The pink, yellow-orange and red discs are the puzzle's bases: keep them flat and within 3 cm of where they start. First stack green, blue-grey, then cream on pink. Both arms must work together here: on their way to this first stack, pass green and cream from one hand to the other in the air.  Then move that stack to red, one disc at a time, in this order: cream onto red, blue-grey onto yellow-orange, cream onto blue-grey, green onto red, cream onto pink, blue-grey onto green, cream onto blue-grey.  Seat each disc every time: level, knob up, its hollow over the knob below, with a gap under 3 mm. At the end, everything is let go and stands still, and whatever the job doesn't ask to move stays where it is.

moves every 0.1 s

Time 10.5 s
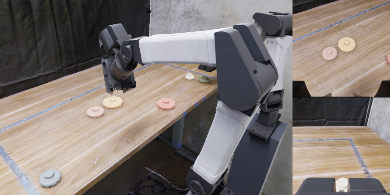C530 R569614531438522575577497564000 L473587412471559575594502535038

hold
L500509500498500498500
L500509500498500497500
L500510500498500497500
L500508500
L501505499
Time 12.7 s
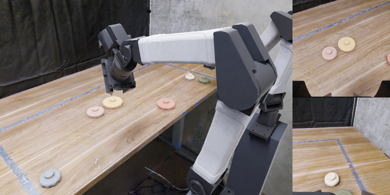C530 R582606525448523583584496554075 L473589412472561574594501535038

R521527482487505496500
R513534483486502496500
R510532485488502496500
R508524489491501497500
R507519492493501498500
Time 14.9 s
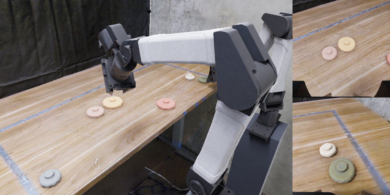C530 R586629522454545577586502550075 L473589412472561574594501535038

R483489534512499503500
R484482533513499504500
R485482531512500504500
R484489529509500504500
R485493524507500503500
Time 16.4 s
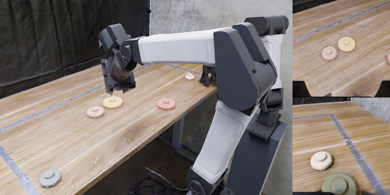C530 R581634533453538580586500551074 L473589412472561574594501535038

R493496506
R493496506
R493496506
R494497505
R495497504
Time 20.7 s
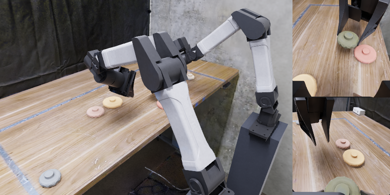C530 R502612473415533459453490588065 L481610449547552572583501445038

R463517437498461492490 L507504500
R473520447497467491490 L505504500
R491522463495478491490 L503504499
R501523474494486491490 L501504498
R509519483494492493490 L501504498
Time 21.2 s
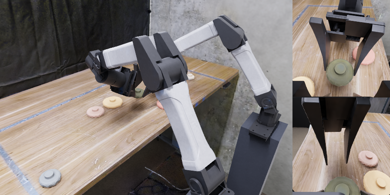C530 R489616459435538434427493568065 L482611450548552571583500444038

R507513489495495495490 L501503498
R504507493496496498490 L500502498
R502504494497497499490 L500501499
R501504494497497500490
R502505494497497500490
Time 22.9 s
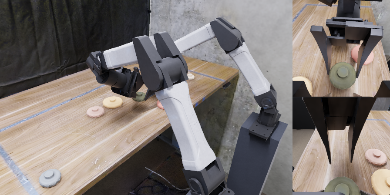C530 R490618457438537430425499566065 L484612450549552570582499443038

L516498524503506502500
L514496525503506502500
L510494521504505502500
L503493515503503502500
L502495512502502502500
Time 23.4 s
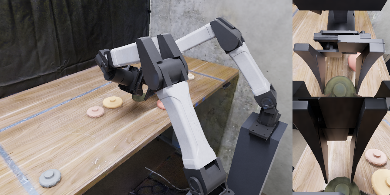C530 R490618457438537430425499566065 L490612457554551567578501437038

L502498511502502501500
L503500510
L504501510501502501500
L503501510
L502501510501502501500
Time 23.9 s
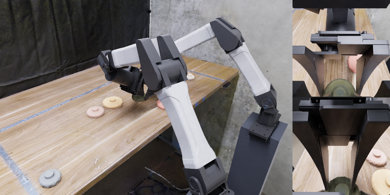C530 R490618457439537430425499566065 L491614458555551566577500436038

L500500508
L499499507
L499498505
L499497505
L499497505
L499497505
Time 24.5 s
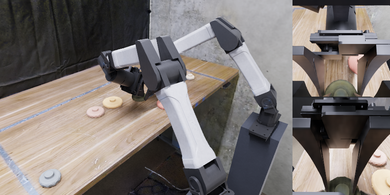C530 R490618457439537430425499566065 L491615459555551565576500435038

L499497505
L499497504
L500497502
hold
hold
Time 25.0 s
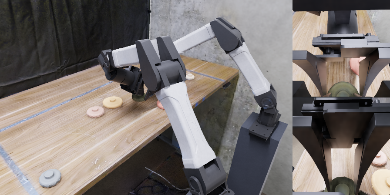C530 R490618457439537430425499566065 L491614460555551566576502435038

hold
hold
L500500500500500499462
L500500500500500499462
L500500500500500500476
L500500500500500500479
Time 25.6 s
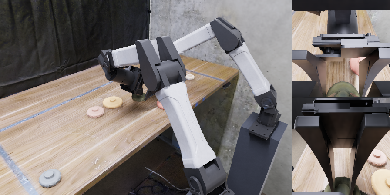C530 R490618457438537430425498566065 L491614460555551566576502435023

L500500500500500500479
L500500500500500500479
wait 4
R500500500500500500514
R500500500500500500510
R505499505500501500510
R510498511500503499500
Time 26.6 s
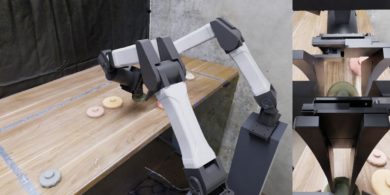C530 R490619457439537430425499566075 L491614460555551566576501435023

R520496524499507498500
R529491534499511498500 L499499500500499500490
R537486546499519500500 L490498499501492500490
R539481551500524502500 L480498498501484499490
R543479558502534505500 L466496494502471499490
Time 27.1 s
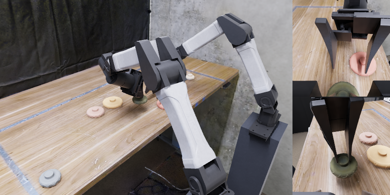C530 R505621468429538441439507579075 L491619459553551567580497439023

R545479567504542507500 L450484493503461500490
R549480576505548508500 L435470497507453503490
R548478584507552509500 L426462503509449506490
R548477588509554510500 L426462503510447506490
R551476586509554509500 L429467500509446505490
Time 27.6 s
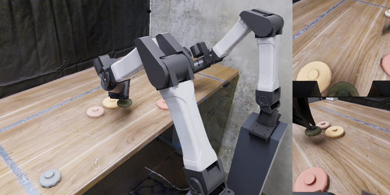C530 R530622492408538493494506600075 L472618455512552584599496488023

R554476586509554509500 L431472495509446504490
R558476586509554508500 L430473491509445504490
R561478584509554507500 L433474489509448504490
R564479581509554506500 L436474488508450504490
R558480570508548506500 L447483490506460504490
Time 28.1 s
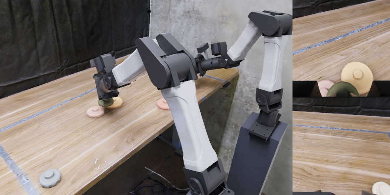C530 R553620521423534553557500582075 L452616453463550578590499543023

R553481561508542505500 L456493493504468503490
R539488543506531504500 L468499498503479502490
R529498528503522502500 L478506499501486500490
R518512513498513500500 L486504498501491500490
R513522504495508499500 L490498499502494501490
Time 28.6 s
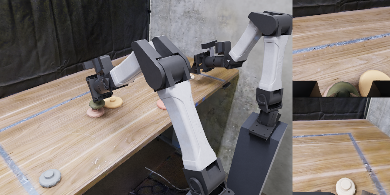C530 R564619533442530576579498561075 L444619452448550570580500560023

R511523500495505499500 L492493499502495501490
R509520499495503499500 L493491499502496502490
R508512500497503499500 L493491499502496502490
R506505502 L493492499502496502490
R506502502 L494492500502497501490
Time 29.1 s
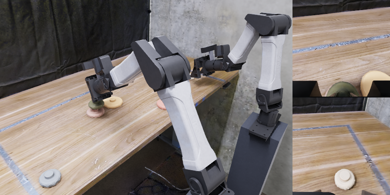C530 R566624532444535575580499560075 L443619451446549568579500562023

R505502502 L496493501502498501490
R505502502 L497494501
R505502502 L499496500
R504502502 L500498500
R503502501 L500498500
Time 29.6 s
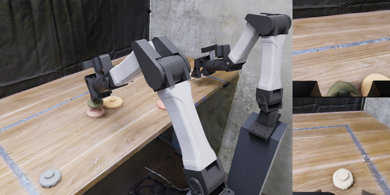C530 R567624533445535576581499559075 L442617452445548568578500563023

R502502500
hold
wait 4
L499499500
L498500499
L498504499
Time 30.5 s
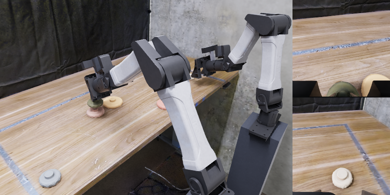C530 R567625533446535576581499558075 L442617452445548568578500563023

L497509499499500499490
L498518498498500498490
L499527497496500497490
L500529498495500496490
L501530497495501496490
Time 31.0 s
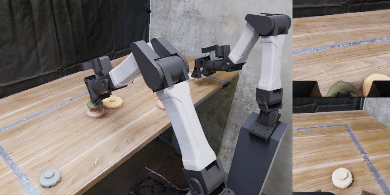C530 R567625533446535576581499558075 L442620452445549568578500563023

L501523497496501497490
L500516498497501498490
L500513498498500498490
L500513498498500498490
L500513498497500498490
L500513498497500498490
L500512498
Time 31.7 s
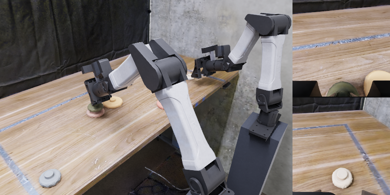C530 R567625533446535576581499558075 L442623452446550567578500563023

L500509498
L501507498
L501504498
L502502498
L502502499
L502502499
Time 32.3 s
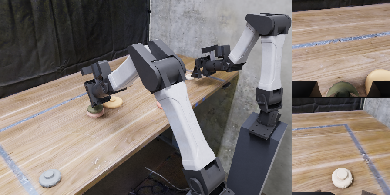C530 R567625533446535576581499558075 L441624452446551566577500563023

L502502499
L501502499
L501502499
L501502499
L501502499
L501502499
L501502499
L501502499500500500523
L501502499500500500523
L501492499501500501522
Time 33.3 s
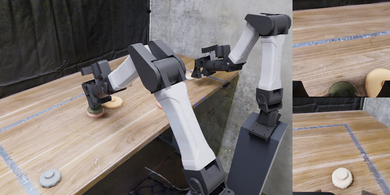C530 R567625533446535576581499558075 L442625451446552566577500563044

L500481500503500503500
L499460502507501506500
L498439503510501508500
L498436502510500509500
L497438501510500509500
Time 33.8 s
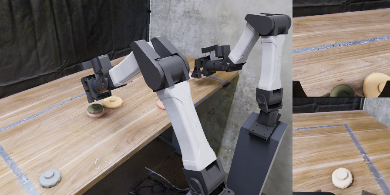C530 R567625533446535576581499558075 L441616451445548568577500563044

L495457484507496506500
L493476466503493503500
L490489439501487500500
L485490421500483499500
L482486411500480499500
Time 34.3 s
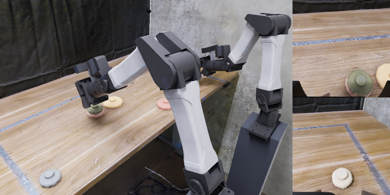C530 R567625533446535576581499558075 L440615432439552560570500571044

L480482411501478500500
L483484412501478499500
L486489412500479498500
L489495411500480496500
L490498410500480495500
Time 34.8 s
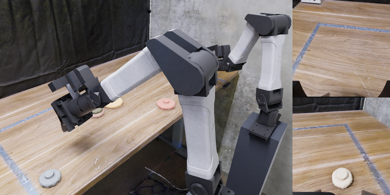C530 R567625533446535576581499558075 L432614394427557538546500589044

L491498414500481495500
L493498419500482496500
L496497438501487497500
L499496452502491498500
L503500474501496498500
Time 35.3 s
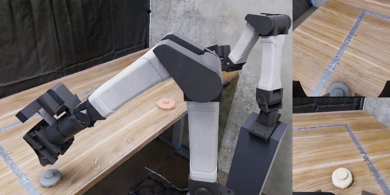C530 R567625533446535576581499558075 L427617363425564518523499597044

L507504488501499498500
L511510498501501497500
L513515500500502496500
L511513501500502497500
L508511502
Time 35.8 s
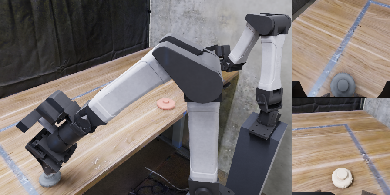C530 R567625533446535576581499558075 L431622360429568517522499598044

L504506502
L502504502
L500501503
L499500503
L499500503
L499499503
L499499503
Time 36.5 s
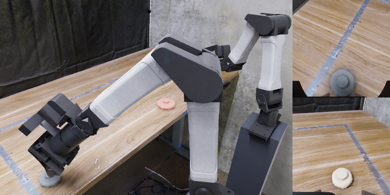C530 R567625533446535576581499558075 L433624360430570517523499597044

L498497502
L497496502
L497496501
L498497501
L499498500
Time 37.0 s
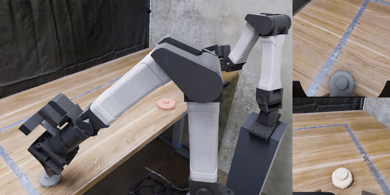C530 R567625533446535576581499558075 L432623360429568518523498597044

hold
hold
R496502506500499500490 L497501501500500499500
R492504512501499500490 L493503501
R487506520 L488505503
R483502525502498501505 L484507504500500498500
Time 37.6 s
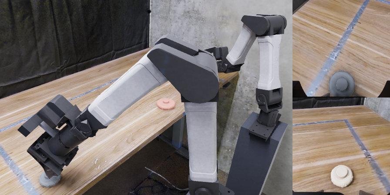C530 R566629535446538575581500558066 L431625361430569518523498597044

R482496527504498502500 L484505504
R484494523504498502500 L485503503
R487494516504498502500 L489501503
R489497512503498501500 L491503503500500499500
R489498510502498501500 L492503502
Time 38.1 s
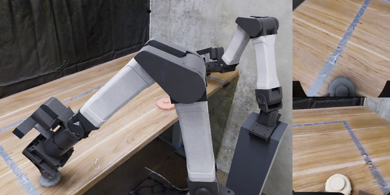C530 R564631541446537576581500558065 L427627362431570518523498597044

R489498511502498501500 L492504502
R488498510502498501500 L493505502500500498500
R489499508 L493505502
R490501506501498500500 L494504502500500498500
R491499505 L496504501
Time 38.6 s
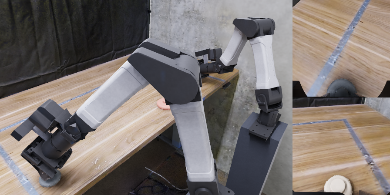C530 R563634543446538575581500558065 L426629362432571518524498597044

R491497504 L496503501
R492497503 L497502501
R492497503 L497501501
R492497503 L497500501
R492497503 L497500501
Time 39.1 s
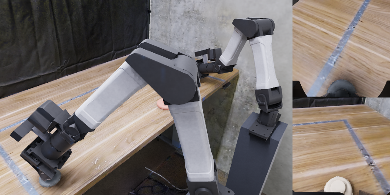C530 R562634543446538575581500559065 L426629362432571518524498597044

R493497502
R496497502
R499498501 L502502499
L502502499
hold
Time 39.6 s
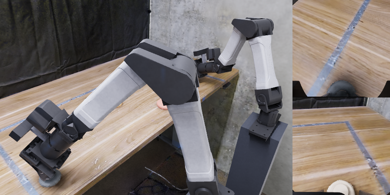C530 R560633544445537575580499560065 L426630362433572518524498597044

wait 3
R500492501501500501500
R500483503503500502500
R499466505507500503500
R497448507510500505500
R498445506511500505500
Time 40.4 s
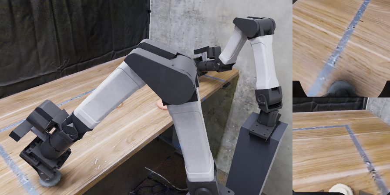C530 R560628545444533576580498560065 L426630362433572518524498597044

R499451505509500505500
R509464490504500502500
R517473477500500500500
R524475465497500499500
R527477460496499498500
